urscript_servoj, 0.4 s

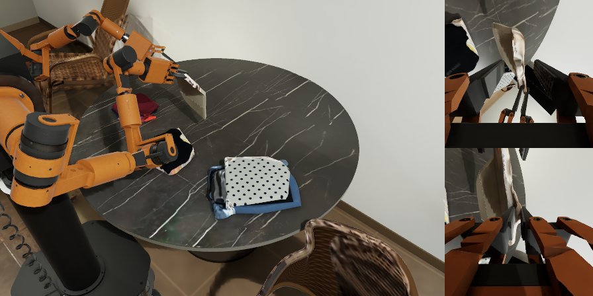R joints 150 -104 -132 -83 -8 89 -44, 622 16 333, 87 8 -49, 50 -6 87, 9. L joints -125 -73 136 -108 -35 65 -128, 630 110 314, 51 -62 -60, 72 -6 69, 49. Camera -84 -955 1053, 50 54 -68, 73 -68 0
servoj([2.6098, -1.8118, -2.3017, -1.4426, -0.1311, 1.5454, -0.7700]) # right
rq_move(224) # right
servoj([-2.1871, -1.2789, 2.3693, -1.8831, -0.6124, 1.1277, -2.2273]) # left
rq_move(83) # left

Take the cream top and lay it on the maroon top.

rq_move(255) # right
servoj([-2.1867, -1.2964, 2.3770, -1.8564, -0.5995, 1.1139, -2.2203]) # left
rq_move(79) # left
